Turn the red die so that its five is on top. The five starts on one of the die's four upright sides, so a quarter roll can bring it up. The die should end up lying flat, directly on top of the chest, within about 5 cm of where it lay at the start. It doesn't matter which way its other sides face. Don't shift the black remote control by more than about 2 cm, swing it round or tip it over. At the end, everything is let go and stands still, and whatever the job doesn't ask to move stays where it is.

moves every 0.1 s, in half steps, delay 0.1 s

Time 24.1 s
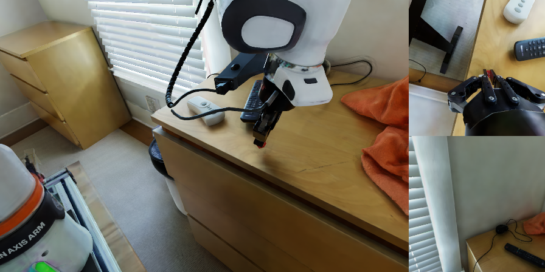C539 R510606367478597512552501585014e450455332

R498492493473508452490
R498492496473506452490
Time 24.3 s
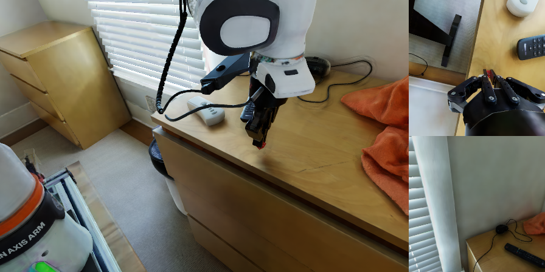C539 R509607366490599504555502583014e446454333

R501492498475506454490
R500494503474506455490
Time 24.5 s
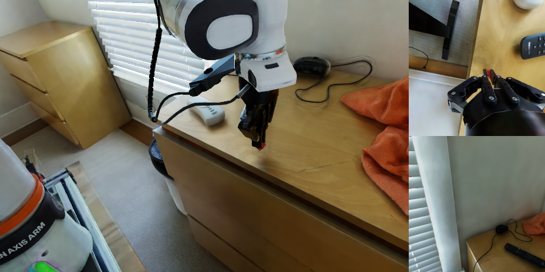C539 R509607365499600498557502582014e444453334

R501496506474508455490
R503498510475508456490
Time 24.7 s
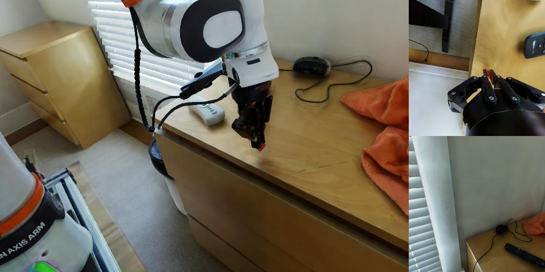C539 R509606364512598487560503580014e440452337

R506504512475506456490
R510510513472506457490
